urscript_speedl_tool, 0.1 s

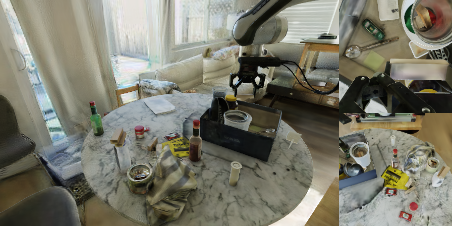R 325 325 785, -1 100 -9, -99 0 11, 75. Camera 526, -1 46 89, 100 2 0

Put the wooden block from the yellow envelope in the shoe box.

speedl(in_tool([-0.032, -0.053, 0.024, 0.00, 0.00, -0.06]), a=5)
rq_move(155)
